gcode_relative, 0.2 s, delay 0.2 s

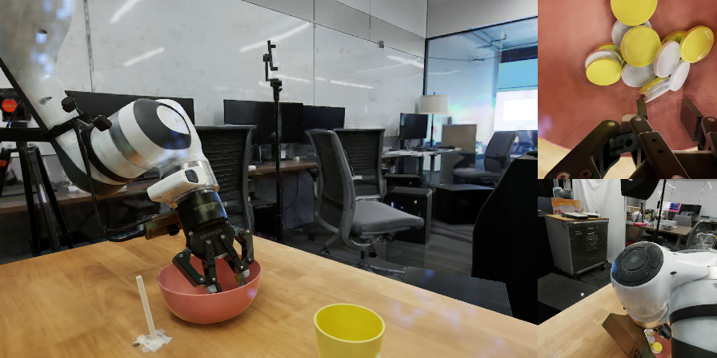R 542 68 42, 6 -53 -85, 99 -9 12, 39. Camera 270 -352 296, 63 76 -14, 77 -64 -2

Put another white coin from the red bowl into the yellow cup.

G4 P0
